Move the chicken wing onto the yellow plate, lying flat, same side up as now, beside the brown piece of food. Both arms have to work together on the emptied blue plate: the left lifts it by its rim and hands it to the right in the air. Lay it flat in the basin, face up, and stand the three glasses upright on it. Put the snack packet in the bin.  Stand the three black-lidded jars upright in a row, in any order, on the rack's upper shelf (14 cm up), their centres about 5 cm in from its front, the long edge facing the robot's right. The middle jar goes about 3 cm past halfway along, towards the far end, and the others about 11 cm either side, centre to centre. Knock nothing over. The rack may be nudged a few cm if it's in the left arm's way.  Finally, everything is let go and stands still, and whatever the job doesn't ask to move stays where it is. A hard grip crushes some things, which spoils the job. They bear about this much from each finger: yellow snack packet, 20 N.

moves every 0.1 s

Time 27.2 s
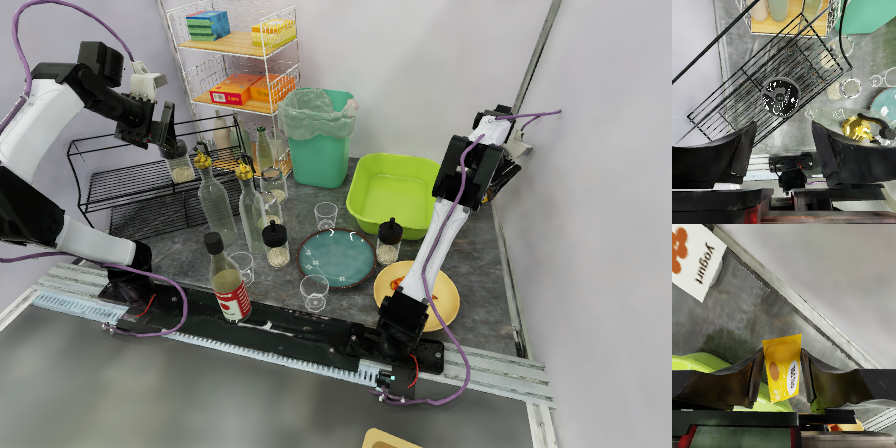C543 R613652446543587522546499411056 L396603429520571568596500472083

L506458460498505498500
L514459468498502498500
L527463480499502498500
L535466490499500499500
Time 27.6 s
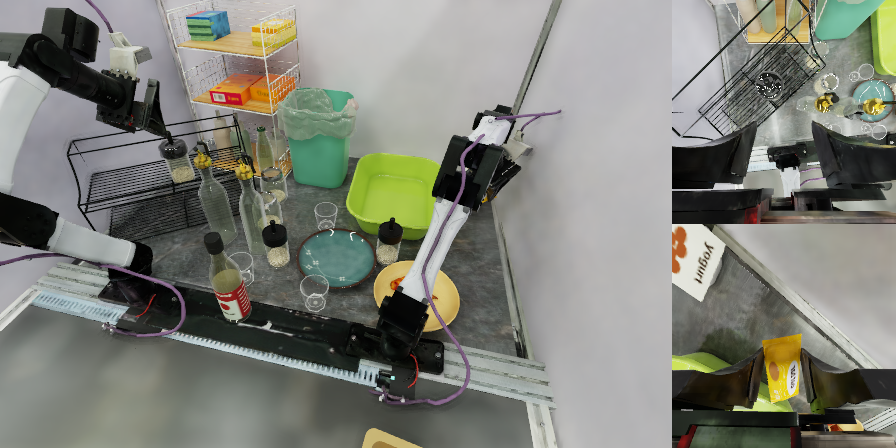C543 R613652446543587522546499411056 L400589420524567570595500467083

L543474498500500499500
L548477504501498499500
L561481505504500497500
L570479506507500495500
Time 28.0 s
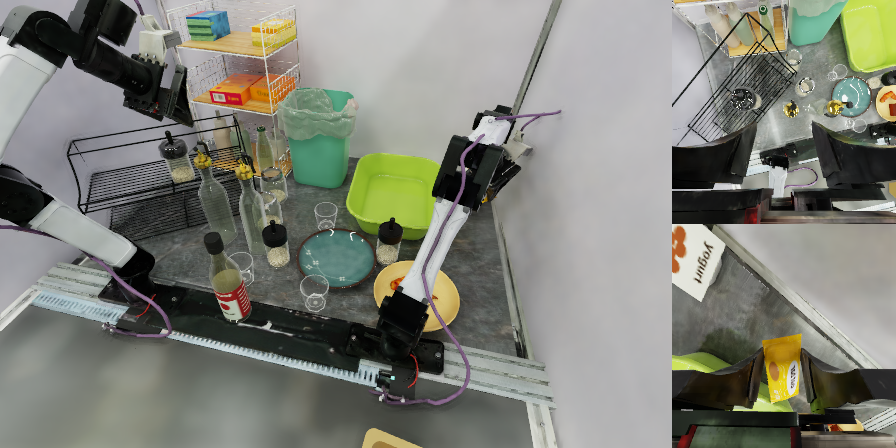C543 R613652446543587522546499411056 L421581418534567566589500455083

L580483506508502494500
L586483507509502491500
L588490506509502490500
L589496503508502490500
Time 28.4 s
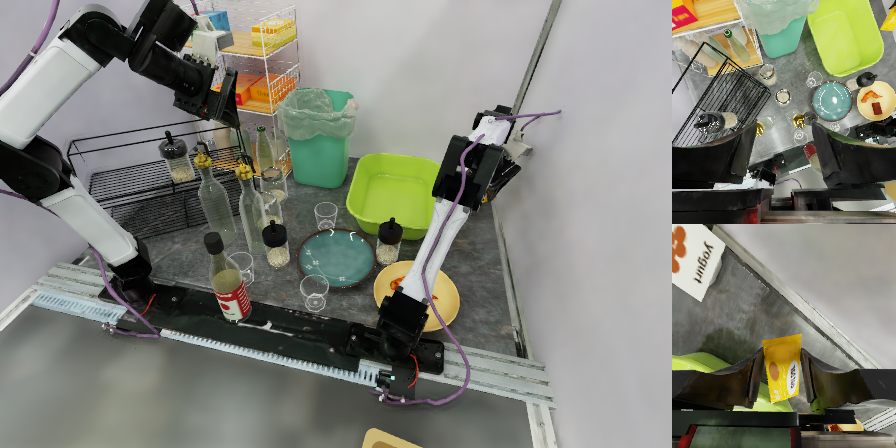C543 R613652446543587522546499411056 L447581416542564565584500446083

L587506499507502492500
L587515496506502493500
L584525492505502494500
L581533488505501495500
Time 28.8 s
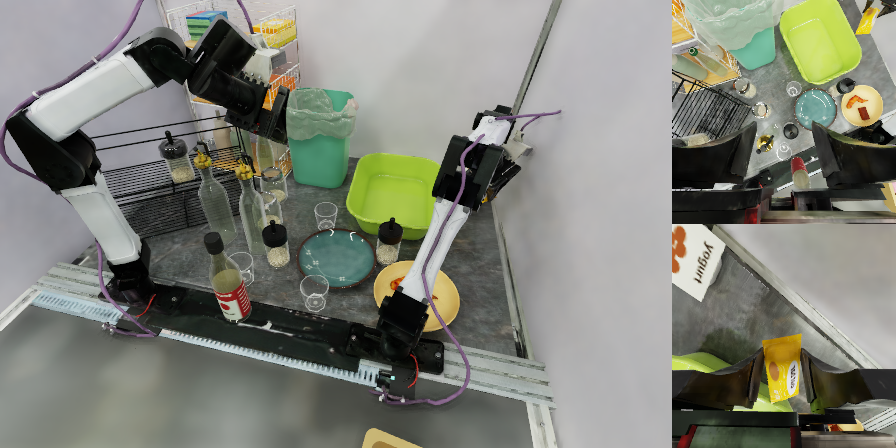C543 R613652446543587522546499411056 L471588412547561563580501440083

L576539483504501495500
L574540480504500493500
L570542478504500492500
L568543476505500491500
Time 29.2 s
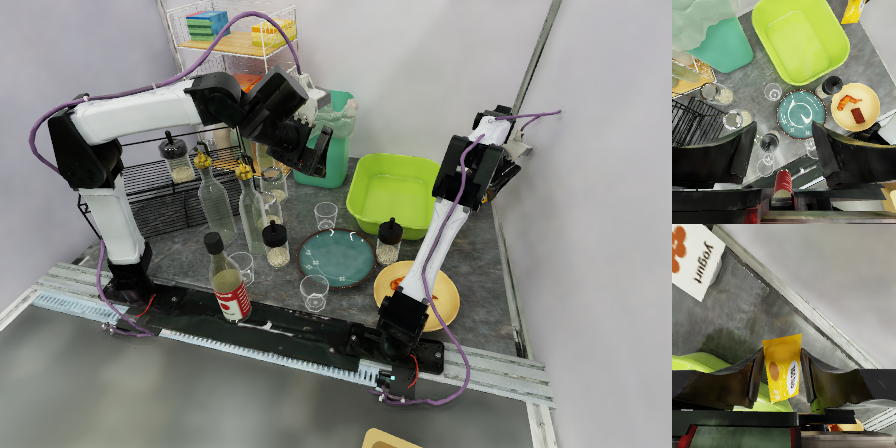C543 R613652446543587522546499411056 L491603404550560562576502436083

L565546474505500491500
L562549472504500491500
L559551472504500492500
L557553472504500492500
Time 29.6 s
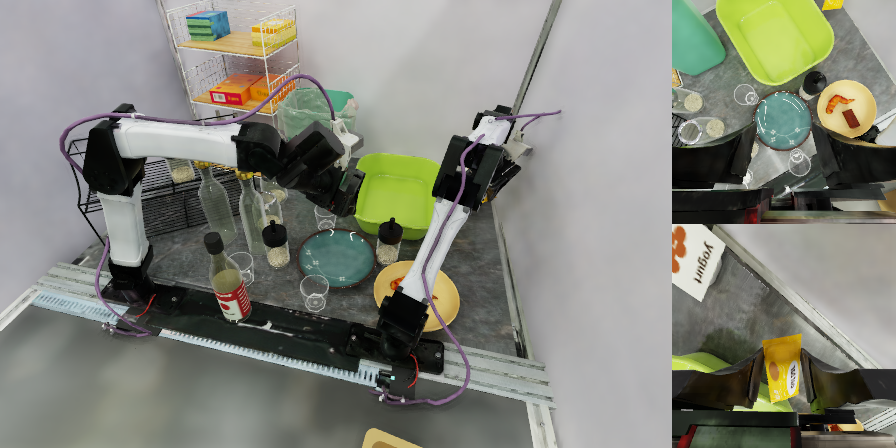C543 R613652446543587522546499411056 L508621394554558561574502432083

L553552477504501492500
L549552479505502493500
L543546488505503494500
L539539495506503495500
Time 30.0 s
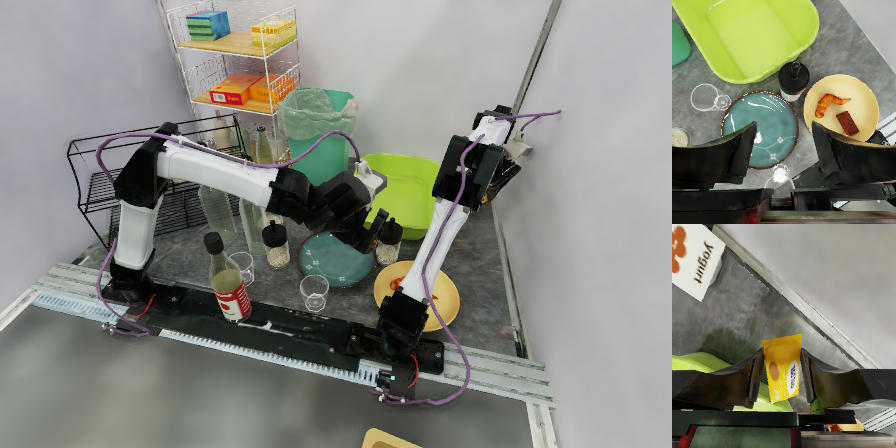C543 R613652446543587522546499411056 L519636388558556560571502430083

L530526505505502497500
L524516513503501497500
L516505513503500498500
L514497509502500496500
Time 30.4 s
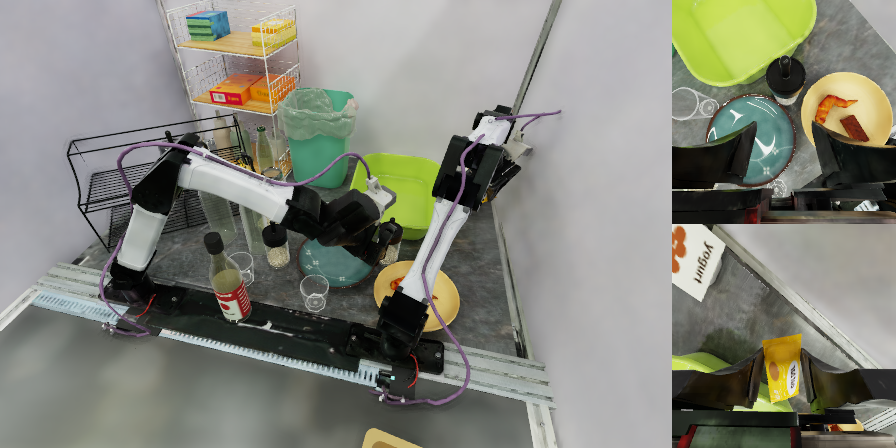C543 R613652446543587522546499411056 L525645388558555560570504429083

L512492507502500496500
L510493504501500496500
L509495503501500497500
L509495503
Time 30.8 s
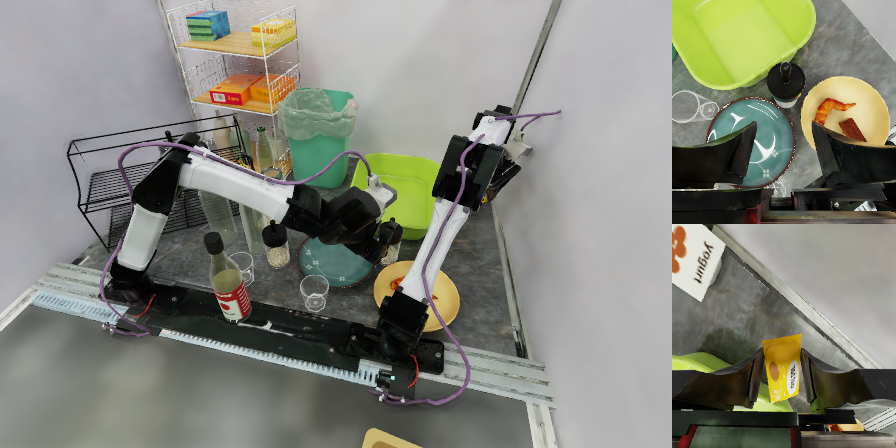C543 R613652446543587522546499411056 L526645389559554560570503429083

L508496503
L505500503
L501502502
L500502501
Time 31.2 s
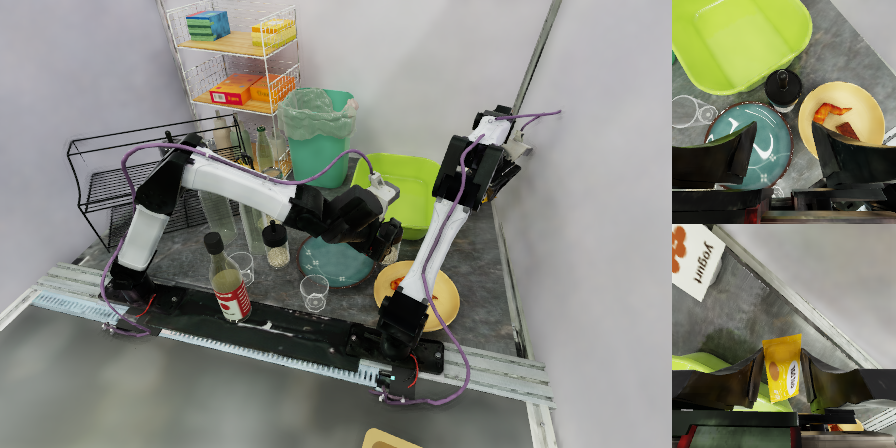C543 R613652446543587522546499411056 L528644390560552561570502429083

hold
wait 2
L509503507500501500500
L519505515
L526511522500501499500
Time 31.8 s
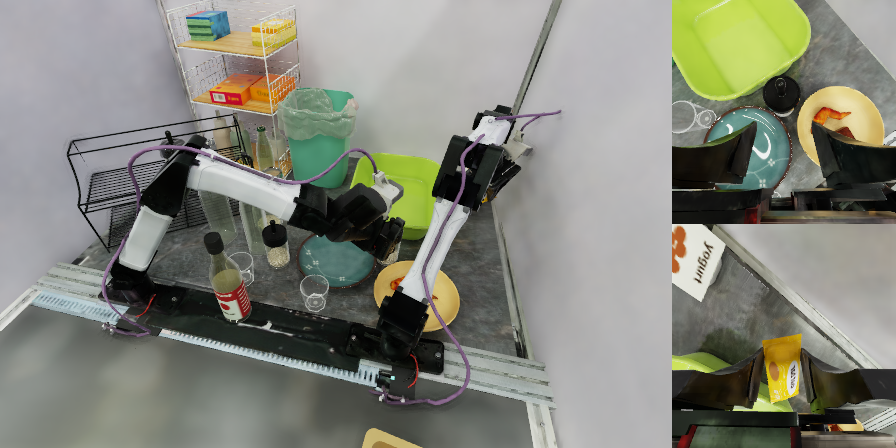C543 R613652446543587522546499411056 L530643391561551561570502429083

L526517526
L521520523
L520517518
L517511512
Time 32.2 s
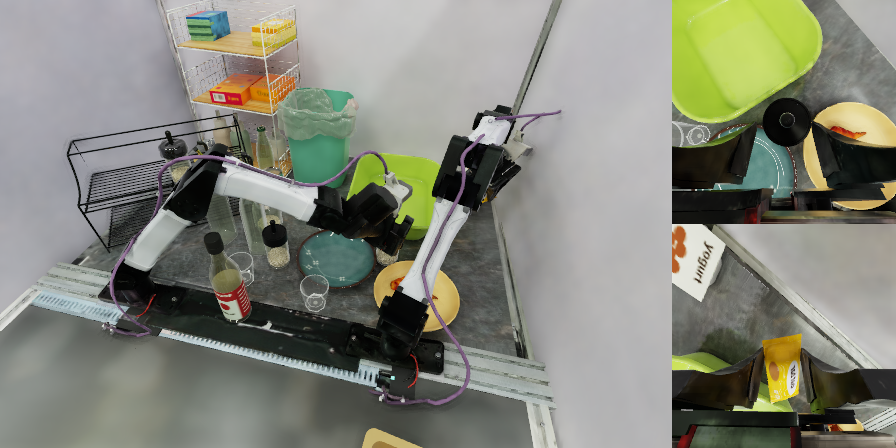C543 R613652446543587522546499411056 L537650400559552562571502430083

L514506508500502499500
L509503503
L506500500
L503499498
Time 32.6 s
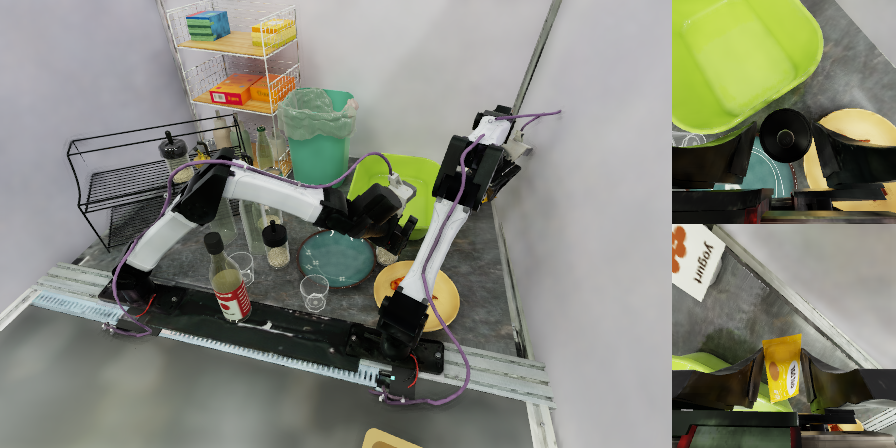C543 R613652446543587522546499411056 L540652403560551562571503429083

L502499498
L502499498
L502499498
L502499498499501499460
L501499499499500499460
